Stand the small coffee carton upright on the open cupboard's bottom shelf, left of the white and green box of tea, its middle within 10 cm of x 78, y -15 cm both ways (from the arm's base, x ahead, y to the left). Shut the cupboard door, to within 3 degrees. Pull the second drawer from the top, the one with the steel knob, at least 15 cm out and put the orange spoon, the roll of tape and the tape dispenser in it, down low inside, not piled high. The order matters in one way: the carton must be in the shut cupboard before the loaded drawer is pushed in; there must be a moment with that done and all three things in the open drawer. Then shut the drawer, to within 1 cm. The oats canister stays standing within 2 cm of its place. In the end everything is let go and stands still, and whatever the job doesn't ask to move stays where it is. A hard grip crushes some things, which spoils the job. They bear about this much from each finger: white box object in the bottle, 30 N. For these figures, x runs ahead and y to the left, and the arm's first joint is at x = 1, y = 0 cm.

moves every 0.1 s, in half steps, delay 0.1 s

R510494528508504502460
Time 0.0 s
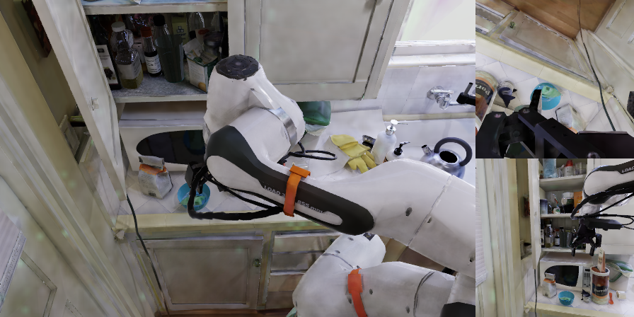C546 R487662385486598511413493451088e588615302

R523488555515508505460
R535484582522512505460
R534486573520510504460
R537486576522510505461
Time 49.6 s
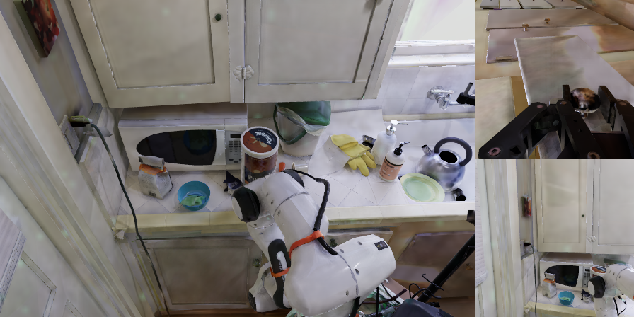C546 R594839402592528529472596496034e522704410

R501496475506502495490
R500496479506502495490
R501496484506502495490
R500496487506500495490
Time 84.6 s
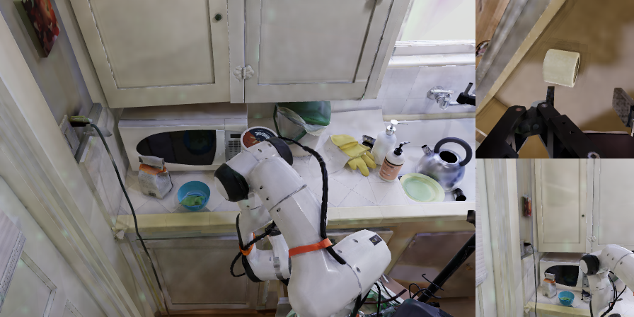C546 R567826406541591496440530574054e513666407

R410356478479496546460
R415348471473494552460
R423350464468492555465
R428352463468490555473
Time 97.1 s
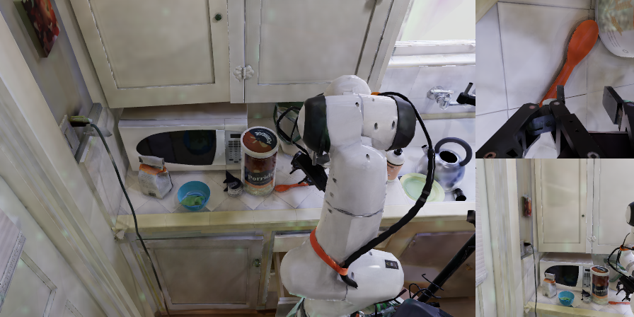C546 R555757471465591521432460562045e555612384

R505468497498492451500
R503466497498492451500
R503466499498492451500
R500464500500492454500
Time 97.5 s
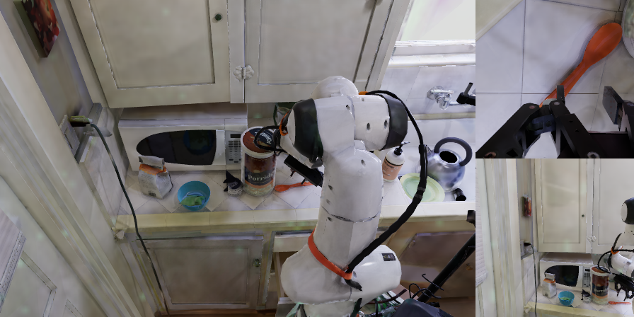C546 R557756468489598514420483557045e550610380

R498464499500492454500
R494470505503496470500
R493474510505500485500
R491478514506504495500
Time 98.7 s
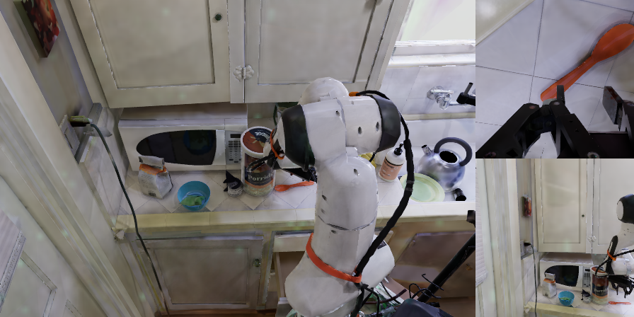C546 R556751468508599514416500554045e545608376

R501504503
R501504503
R501504503
R501504503
R501504503
R502504501
R502504501
R502504501
R501504503
hold
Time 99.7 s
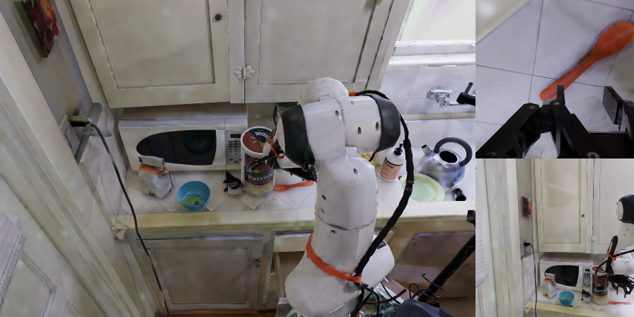C546 R556751468509599514416500554045e545608376

hold
hold
hold
hold
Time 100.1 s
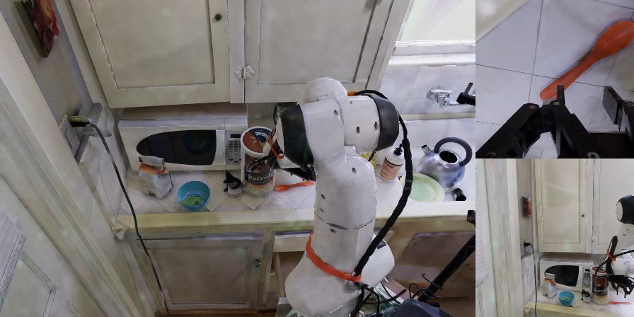C546 R557752469509599514416500554045e545608377

hold
R497500497496490511492
R493500496491478522492
R492500493486468533493
R494498494480464538500
R493496496479460540500
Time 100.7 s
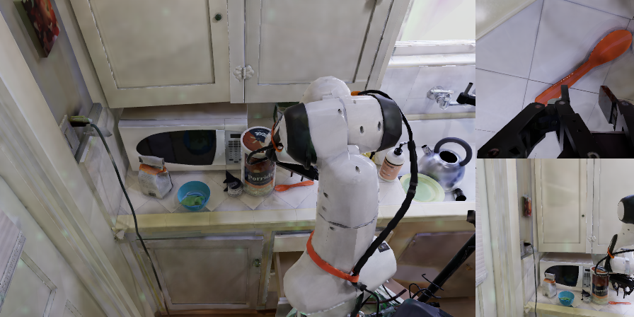C546 R556752467496600509411493546037e547609378

R488496498481460540500
R485498502495424530500
R486500504509392519500
R486500504521364513500
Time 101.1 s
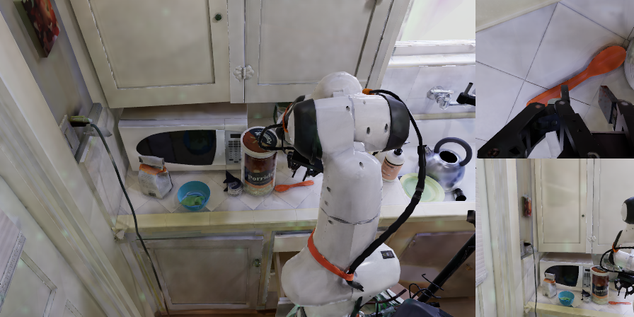C546 R556752467482598500403482517037e551610380

R485500500526350510500
R488498498529342509500
R492496498531338508500
R497494497532336506500
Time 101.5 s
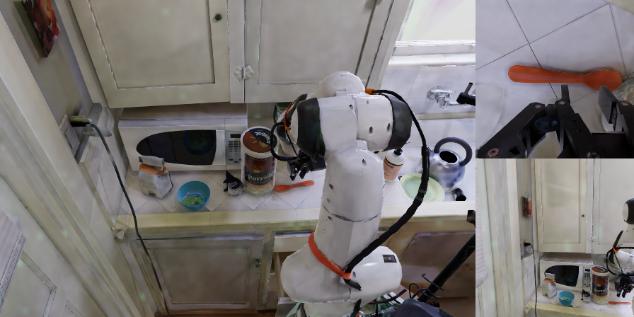C546 R554753467480598499418482445037e553610381

R501492498532336506500
R501492498532344506500
R501492498530352505500
R501492498520396504500
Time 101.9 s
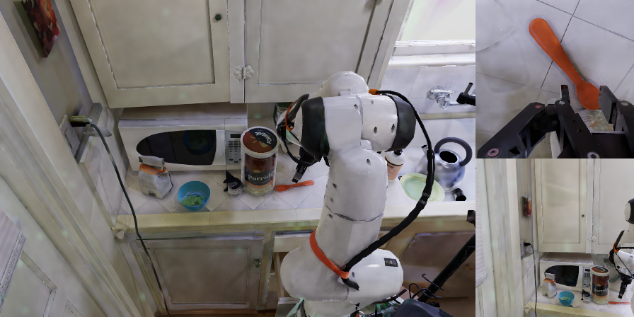C546 R554753467479598499480494402037e555611381

R503492499512438502500
R501492498506468502500
R501492498503482503500
R501492498501488503500
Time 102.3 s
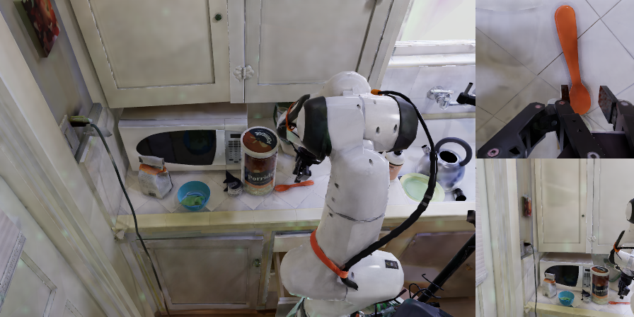C546 R554753467479598498503499400037e556610381

R503492499501490503500
R503492499499494502500
R501492496
R499494496
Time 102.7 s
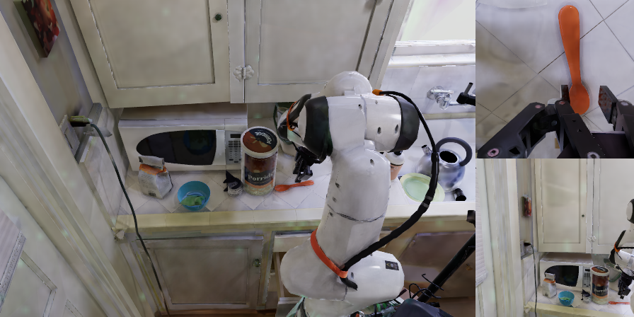C546 R555753468479598498507500400037e556610381

R497494497
R497496497
R499496497
R501496498
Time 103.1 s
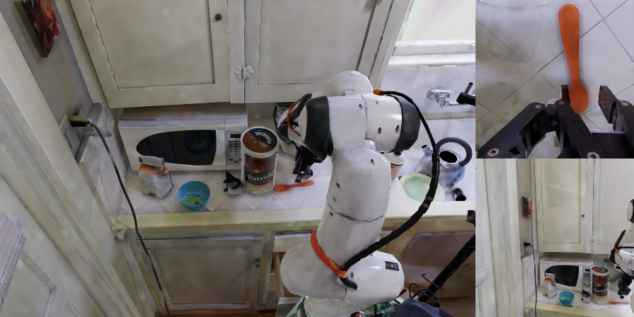C546 R554752467478598497508499400037e556610381

R501496498
hold
hold
hold
hold
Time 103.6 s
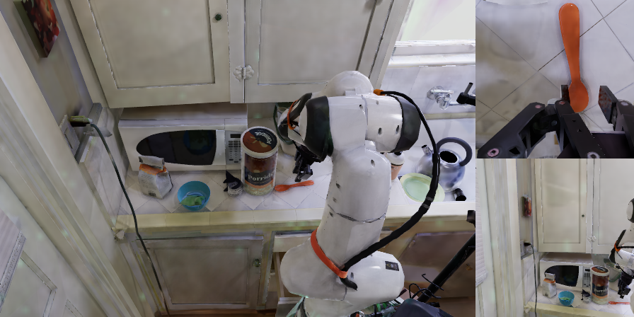C546 R554752467478598497508499400037e556610381

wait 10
R497522501
R495540503
R494554505
R495552511
R491554514
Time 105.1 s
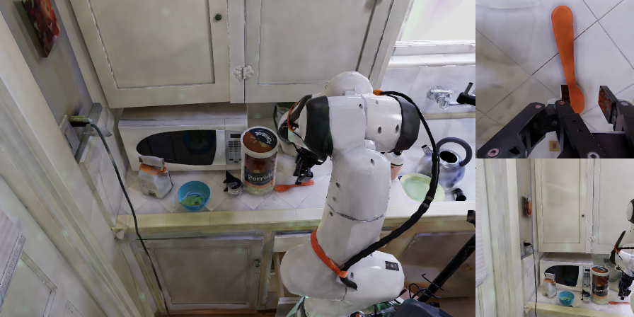C546 R555755465479598496507498400037e556611382

R488550517
R488546519
R487542521505500504500
R487540521505500504500
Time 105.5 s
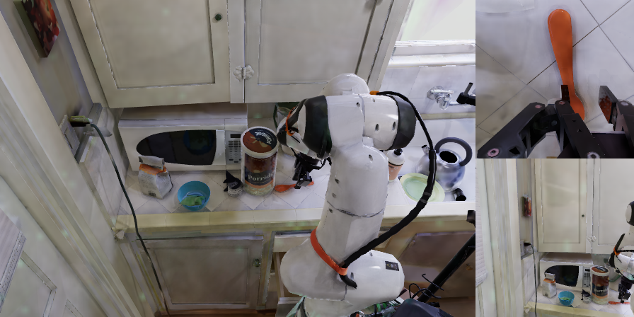C546 R554760465479598496507497400037e557613385

R487538521505500504500
R488536524505500504500
R488536524505498504500
R490530524505498504500
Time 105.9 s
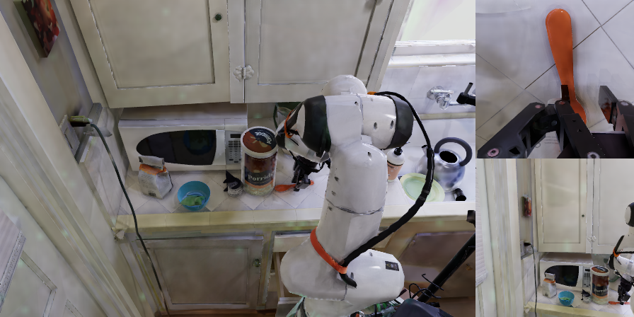C546 R554763465479598495506497400037e557614387

R490526524507498504500
R492520525507498504500
R492518525507498504500
R493516523505498504500
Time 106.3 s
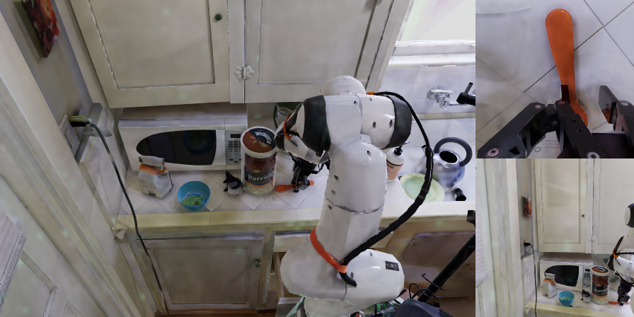C546 R554764465479598496506497400037e557615388

R493516523505498504500
R494516519505498504500
R497514516
R500508508
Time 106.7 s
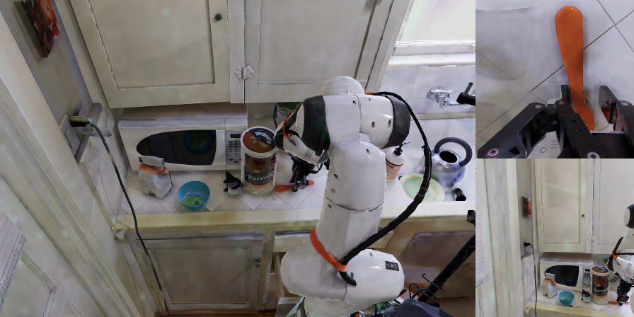C546 R553766467478598498507499400037e557616389

R501502504
hold
hold
hold
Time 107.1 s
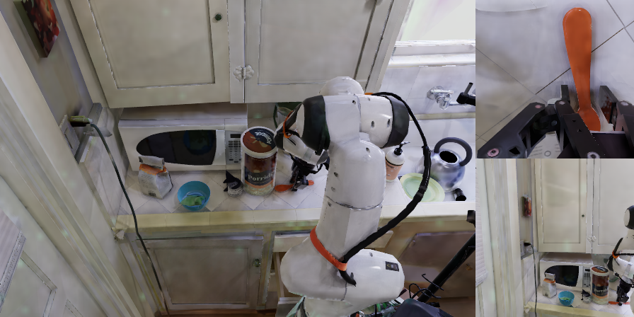C546 R553766468478597498507500400037e557617390

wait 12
R501498496498500499463
R501498496498500499463
R501494496498500499466
R500496494498500499475
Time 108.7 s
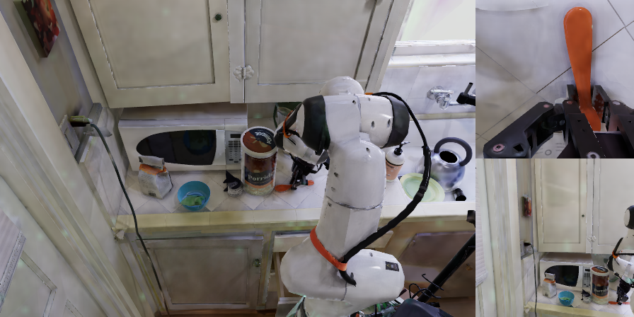C546 R553766468478597499507500400016e557617390

R500496494498500499484
R500498494498500499486
R500498494498500499486
R500496494498500499486
R500496494
R499496496
R501496496
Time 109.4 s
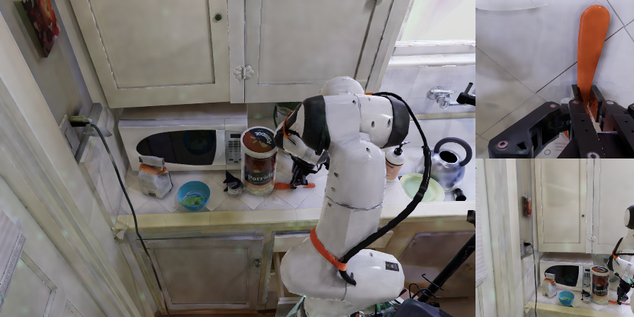C546 R553766468477597498507500400015e557617390

hold
hold
hold
hold
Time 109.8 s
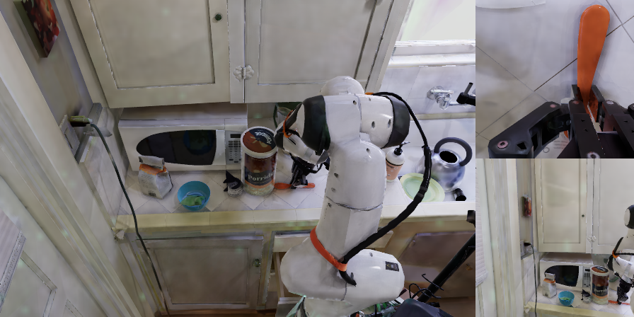C546 R552765468477597498507500400015e557616390

hold
R509474492
R513444485
R517418480
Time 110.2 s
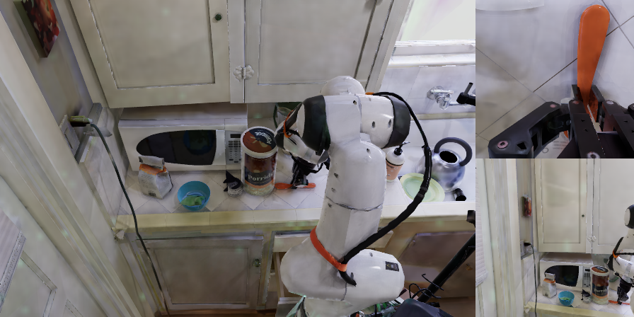C546 R553764467478597497507499400015e557615387

R518400476
R512422481
R507450485
R501480490
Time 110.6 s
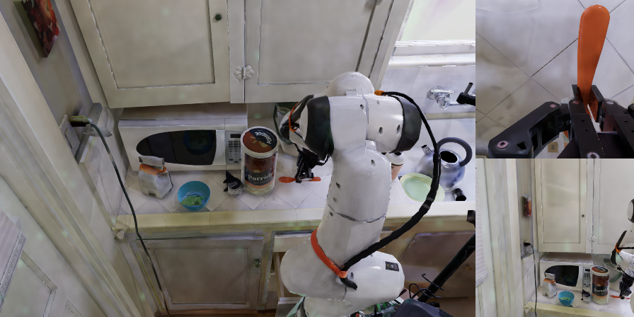C546 R556751465478597498507499400015e557610380

R500500494
R501508498
R502508501
R501506504
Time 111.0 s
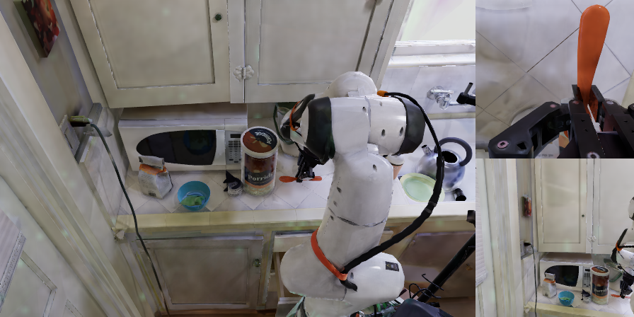C546 R556751463478597497507499400015e556609378

R500504506
R500504506
R500504506
R500504506
R500504506
R502504507
R502502507
R500502506
R500500506
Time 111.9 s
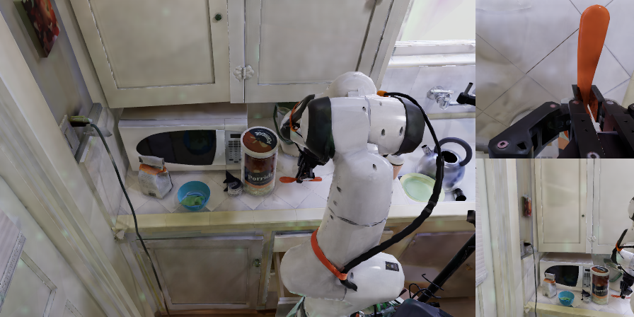C546 R556751463478598498507499400015e557609378

R499500504
hold
hold
hold
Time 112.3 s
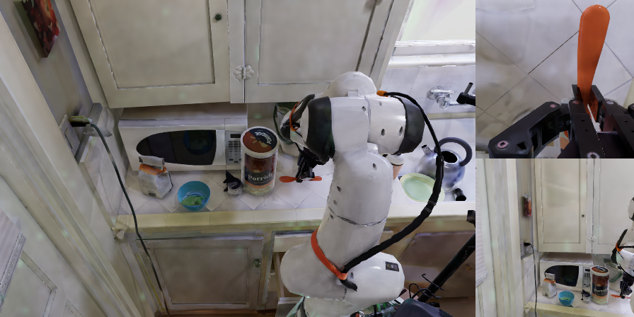C546 R556751464478598498507499400015e557609378

hold
R499498470497500497490
R496496440494502492490
R494494410489504488490
R491490414491504489490
R483480407492514487490
R478474401490522484490
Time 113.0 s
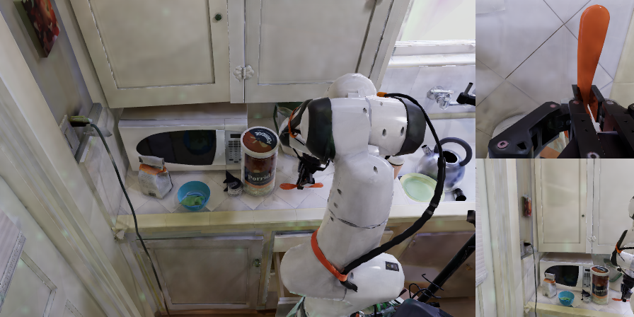C546 R556753455482598492505493400015e556607375

R478474401491526482490
R474472402491534482490
R471470405491542482490
R469472411491548482490
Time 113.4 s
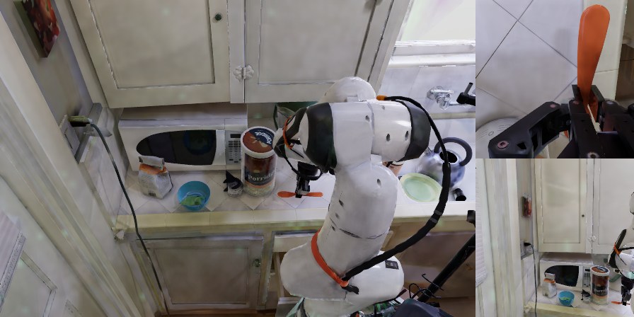C546 R552751444489599488489487401015e554604368

R468472415491552482490
R468472421490554484490
R469474425490554484490
R470474428488554484490
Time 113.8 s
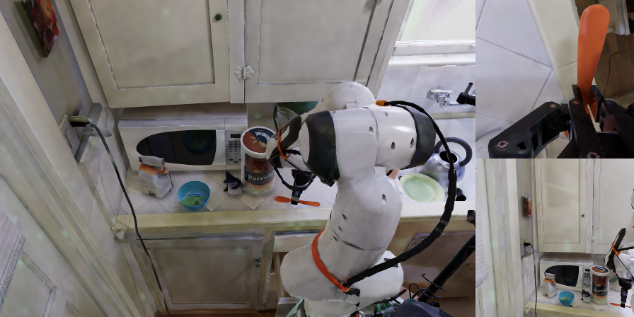C546 R548749436494599486463485408015e552602360

R470474428488554484490
R469474430488554484490
R469474430488554484490
R471476430488554484490
